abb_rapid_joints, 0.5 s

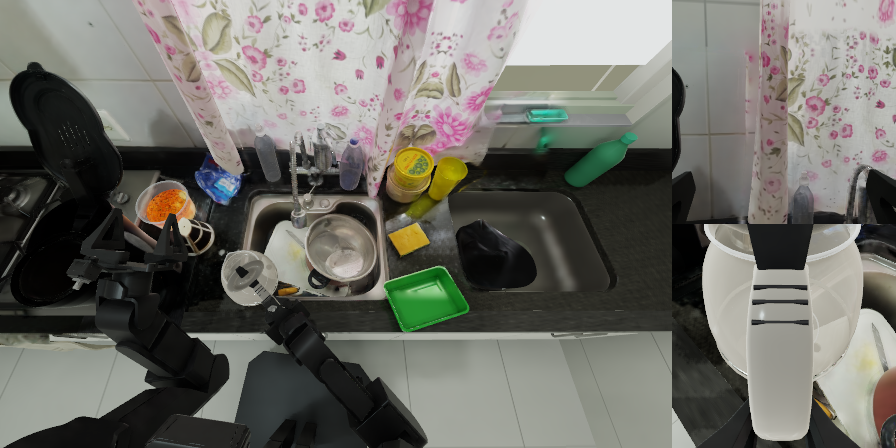R joints -7 14 45 -124 -17 0 58, 416 53 116, 53 69 -50, 79 -61 0, 26. L joints 18 0 14 141 10 -9 -50, 489 243 412, 94 2 35, 2 -100 0, 99. Torso joints 19. Base. Camera 306 -128 832, 45 6 -89, 12 -99 0
T_ROB_R: MoveAbsJ [-7.0,13.7,44.8,-123.7,-16.5,-0.4,57.8], vmax, fine, tool0;
T_ROB_R: g_MoveTo 25.7;
T_ROB_L: MoveAbsJ [18.2,0.1,14.5,141.5,10.4,-8.7,-49.8], vmax, fine, tool0;
T_ROB_L: g_MoveTo 99.5;
Set_torso [19.1];
Set_base [0.0,0.0,0.0];

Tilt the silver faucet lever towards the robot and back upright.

T_ROB_R: g_MoveTo 0.0;
Set_base [22.0,-12.5,-0.4];
